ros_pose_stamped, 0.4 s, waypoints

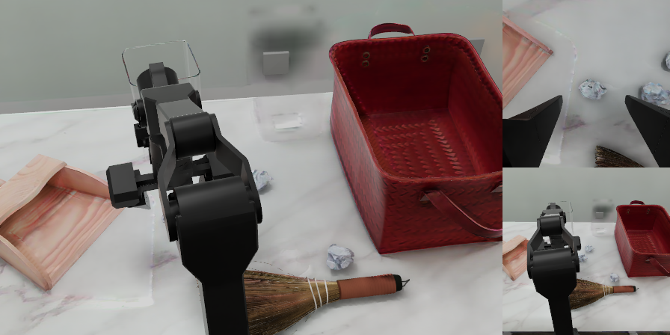R 413 -74 71, 31 -6 -95, -18 -98 0, 77. Camera -262 117 762, 67 -32 -67, -43 -90 0
pose: {position: {x: 0.4127, y: -0.0739, z: 0.0708}, orientation: {x: 0.983, y: -0.090, z: 0.159, w: 0.016}}
gripper: {position: 0.0768}

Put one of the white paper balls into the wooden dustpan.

pose: {position: {x: 0.4204, y: -0.0764, z: 0.0261}, orientation: {x: 0.983, y: -0.090, z: 0.158, w: 0.015}}
gripper: {position: 0.0680}
